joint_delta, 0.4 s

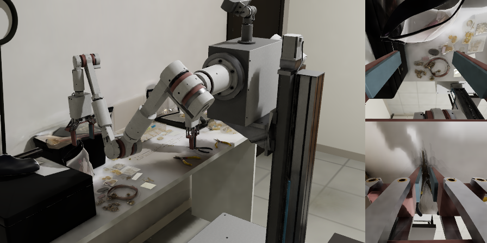R joints 119 -97 -105 -101 2 131 14, 349 -168 27, -1 -1 -100, 7 -100 1, 12. L joints -127 -89 101 -113 -14 149 -19, 473 402 209, -1 1 -100, -2 -100 -1, 78. Camera -754 1447 865, 55 -76 -34, -81 -58 0

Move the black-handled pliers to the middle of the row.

R491500501500498490506488
